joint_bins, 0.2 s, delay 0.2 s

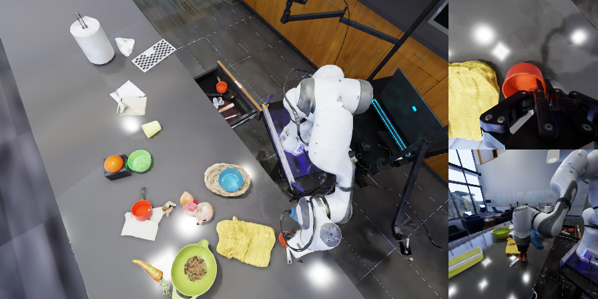R joints 43 16 24 -126 -17 141 21, 225 503 35, 6 -4 -100, -85 53 -7, 5. Camera 537 491 1119, -11 -42 -90, -97 26 0

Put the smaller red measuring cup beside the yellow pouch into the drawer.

123 107 131 127 144 111 115 0
